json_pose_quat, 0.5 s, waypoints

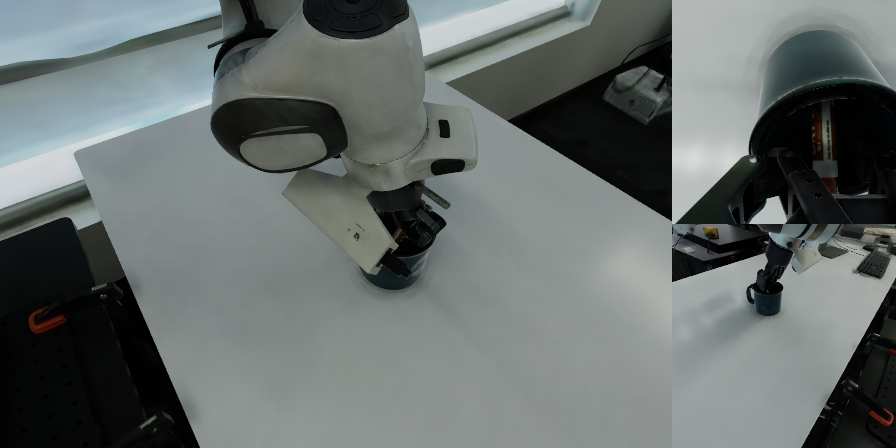R 579 -68 77, 34 4 -94, -11 99 0, 40. Camera 281 -321 516, 39 53 -75, 82 -57 2
{"arm": {"position": [0.579, -0.068, 0.077], "rotation": [0.172, -0.051, 0.984, 0.011], "gripper": 0.040}}

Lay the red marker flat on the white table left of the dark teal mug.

{"arm": {"rotation": [0.174, -0.051, 0.983, 0.011], "gripper": 0.028}}
